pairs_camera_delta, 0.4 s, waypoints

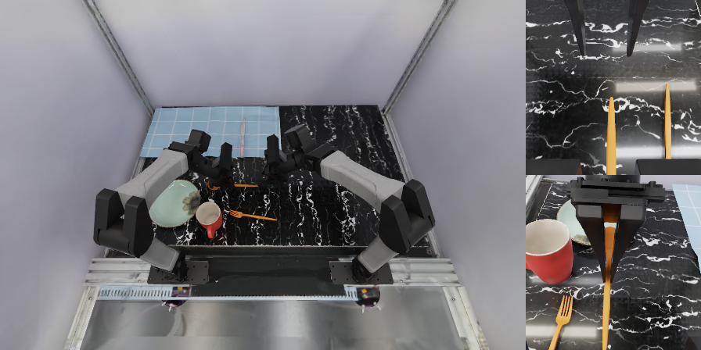R 9 11 809, -84 27 48, -1 -88 47, 37. L -113 33 842, 76 33 56, 0 86 -50, 5. Camera 853, -1 -51 -86

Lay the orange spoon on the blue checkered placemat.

R: position x=-50 y=+26 z=+39 rotation rx=-2.3 ry=+2.2 rz=+0.1 grip=+1 | L: position x=+0 y=+0 z=+0 grip=-5
